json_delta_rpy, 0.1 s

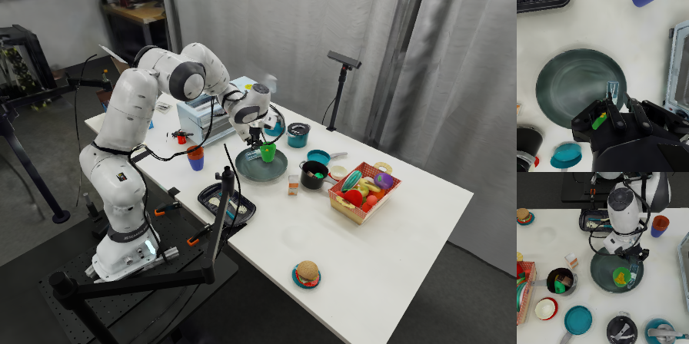R 645 80 97, 7 25 -97, 28 93 26, 31. Camera -199 -748 977, 55 51 -66, 68 -73 0

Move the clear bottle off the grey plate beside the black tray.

{"arm": {"position": {"x": 2.0, "y": 2.8, "z": -12.8}, "rotation": {"roll": 0.0, "pitch": 0.0, "yaw": -0.2}, "grip": 0.54}}
